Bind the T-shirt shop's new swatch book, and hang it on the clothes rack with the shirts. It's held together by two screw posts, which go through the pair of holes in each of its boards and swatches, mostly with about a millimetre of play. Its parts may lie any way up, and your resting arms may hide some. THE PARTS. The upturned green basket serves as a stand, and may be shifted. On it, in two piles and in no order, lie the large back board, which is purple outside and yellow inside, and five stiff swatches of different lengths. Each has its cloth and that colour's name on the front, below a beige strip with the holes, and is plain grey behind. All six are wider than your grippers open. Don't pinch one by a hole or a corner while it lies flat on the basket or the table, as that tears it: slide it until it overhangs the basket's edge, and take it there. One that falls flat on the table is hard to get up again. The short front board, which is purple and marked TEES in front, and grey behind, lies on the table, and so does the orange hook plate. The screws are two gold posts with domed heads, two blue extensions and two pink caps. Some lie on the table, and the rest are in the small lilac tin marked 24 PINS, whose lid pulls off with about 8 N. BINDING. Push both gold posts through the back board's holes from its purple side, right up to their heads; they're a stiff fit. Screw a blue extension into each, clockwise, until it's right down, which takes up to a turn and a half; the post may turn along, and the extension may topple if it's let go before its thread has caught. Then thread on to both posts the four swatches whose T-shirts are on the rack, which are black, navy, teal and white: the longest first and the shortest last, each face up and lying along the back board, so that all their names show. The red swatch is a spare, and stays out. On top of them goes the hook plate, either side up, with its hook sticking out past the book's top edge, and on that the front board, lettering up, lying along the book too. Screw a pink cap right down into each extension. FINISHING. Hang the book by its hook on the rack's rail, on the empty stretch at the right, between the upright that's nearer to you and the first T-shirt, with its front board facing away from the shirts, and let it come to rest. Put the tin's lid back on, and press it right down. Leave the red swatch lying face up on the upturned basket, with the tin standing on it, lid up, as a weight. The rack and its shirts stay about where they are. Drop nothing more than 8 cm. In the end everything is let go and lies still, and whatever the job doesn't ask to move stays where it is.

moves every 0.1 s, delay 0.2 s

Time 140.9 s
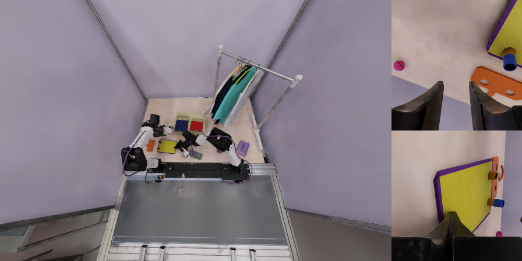C562 R448737331420544460448415512000 L413718362500594535522534409032

R504507499499501496500 L485487565544453463500
R504507499499501496500 L484489566545457461500
R504507499499501496500 L483487570547460460500
R504507499499501496500 L484489568547465461500
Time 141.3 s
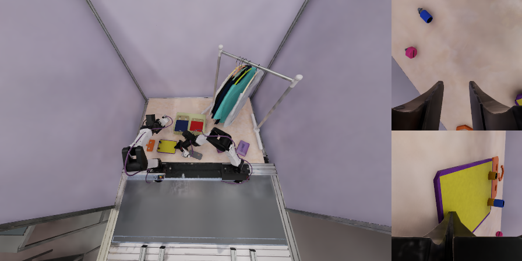C562 R448737331420544460448415512000 L409719375500577563571545446032

R504507499499501496500 L483489565547470463500
R504507499499501496500 L485490557543476468500
R504507499499501496500 L485490551540480473500
R504507499499501496500 L487492540533485479500
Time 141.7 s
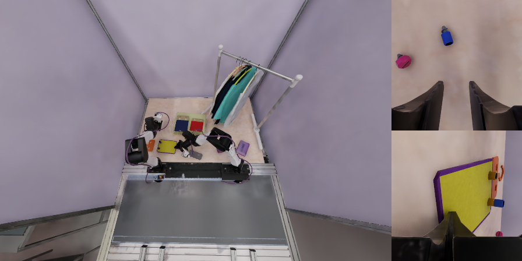C562 R448737331420544460448415512000 L406728388496557582596525487032

R504508499499501496500 L488495531526489485500
R504507499499501496500 L489490524521492490500
R504507499499501496500 L490486519517494494500
R504507499499501496500 L491483514513496497500
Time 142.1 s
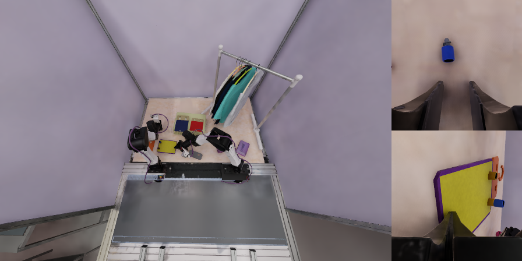C562 R448737331420544460448415512000 L405736395494544590600504505032

R504507499499501496500 L491483511511497499500
R504507499499501496500 L491483509510497501500
R504507499499501496500 L491485508509498501500
R504507499499501496500 L491487507508498502500
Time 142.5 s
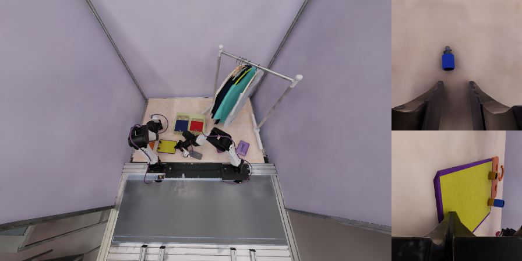C562 R448737331420544460448415512000 L405736397493539592600499508032

R504507499499501496500 L491488507507498502500
R504507499499501496500 L492489506506498502500
R504507499499501496500 L494489505505498501500
R504507499499501496500 L496491504504499501500
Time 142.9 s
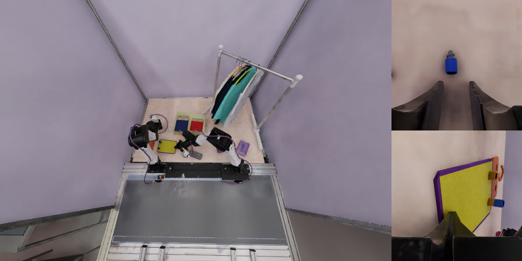C562 R448737331420544460448415512000 L404735398492536593600498509032

R504507499499501496500 L497494503
R504507499499501496500 L499497502
R504507499499501496500
R504507499499501496500
